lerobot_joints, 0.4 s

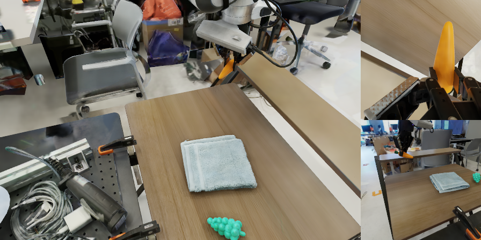R joints 18 36 1 -94 11 140 -28, 693 253 154, 14 19 -97, -62 79 6, 26. Camera 364 -329 531, 20 70 -69, 96 -27 0
{"j1.pos": 17.6, "j2.pos": 36.3, "j3.pos": 0.8, "j4.pos": -93.8, "j5.pos": 10.6, "j6.pos": 140.5, "j7.pos": -28.0, "grip.pos": 29}

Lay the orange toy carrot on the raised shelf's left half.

{"j1.pos": 18.7, "j2.pos": 45.7, "j3.pos": -2.9, "j4.pos": -74.8, "j5.pos": 7.6, "j6.pos": 131.4, "j7.pos": -21.9, "grip.pos": 0}
